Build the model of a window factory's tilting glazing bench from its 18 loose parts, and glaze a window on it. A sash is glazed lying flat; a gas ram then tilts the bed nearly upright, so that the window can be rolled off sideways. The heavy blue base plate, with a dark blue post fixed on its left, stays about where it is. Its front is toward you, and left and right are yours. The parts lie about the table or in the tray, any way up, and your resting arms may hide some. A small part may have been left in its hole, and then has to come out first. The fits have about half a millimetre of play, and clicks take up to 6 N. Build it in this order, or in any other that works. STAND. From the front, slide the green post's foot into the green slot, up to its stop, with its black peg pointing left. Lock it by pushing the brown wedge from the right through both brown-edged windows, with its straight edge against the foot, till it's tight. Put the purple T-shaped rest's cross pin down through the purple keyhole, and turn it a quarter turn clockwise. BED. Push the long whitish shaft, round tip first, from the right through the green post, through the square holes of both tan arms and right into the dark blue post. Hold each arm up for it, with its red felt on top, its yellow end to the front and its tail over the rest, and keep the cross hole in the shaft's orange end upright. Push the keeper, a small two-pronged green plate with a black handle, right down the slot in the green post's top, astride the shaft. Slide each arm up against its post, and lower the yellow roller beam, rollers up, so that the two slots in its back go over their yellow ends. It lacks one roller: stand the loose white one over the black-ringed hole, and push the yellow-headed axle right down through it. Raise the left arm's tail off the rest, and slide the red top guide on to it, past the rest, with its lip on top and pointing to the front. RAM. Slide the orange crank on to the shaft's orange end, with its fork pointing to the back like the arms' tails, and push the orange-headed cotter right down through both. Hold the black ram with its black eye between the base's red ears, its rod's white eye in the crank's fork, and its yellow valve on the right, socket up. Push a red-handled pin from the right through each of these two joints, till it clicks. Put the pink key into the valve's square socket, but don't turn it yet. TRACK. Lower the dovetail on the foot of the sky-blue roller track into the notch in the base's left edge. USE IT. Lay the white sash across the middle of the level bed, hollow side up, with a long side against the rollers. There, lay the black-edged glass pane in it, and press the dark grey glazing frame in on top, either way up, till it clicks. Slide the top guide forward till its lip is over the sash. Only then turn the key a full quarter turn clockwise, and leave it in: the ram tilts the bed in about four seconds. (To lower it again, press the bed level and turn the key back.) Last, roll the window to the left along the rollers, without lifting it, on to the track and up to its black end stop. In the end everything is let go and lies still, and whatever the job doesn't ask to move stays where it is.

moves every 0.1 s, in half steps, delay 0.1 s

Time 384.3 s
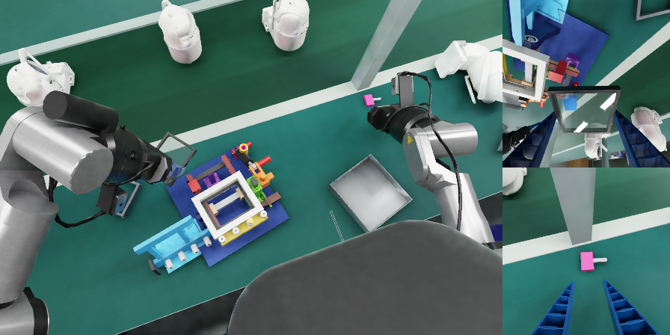C570 R590710369491572569599499514037e600650256 L464664312524594526419505558075e418621237

L531484482499514506490e505486515
L505498495
hold
hold
hold
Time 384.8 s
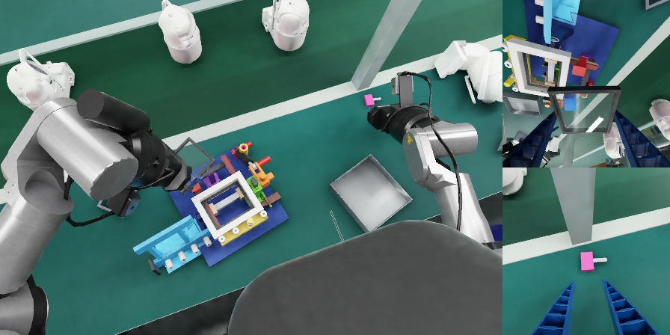C570 R590710369491572569599499514037e600650256 L471661308523595523425502566075e420617241

hold
L512512494500506502490e504504501
L540544478499516506490e511514505
L574580454496530509490e519526506
L591596433494538509490e525530508
L586586430494538507490e523528505
L559558448497526503490e516520504
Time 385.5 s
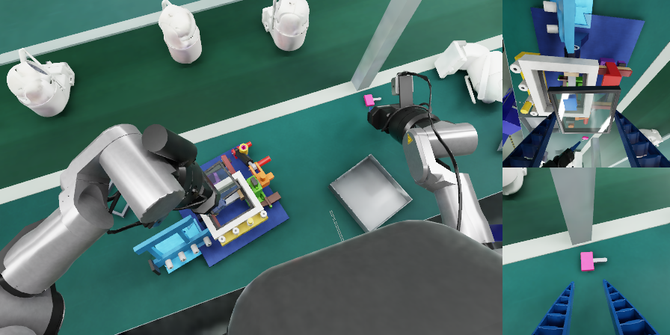C570 R590710369491572569599499514037e600650256 L485676299521596516440499580075e423621242

L526524475498512501490e506510501
L506506493
hold
hold
hold
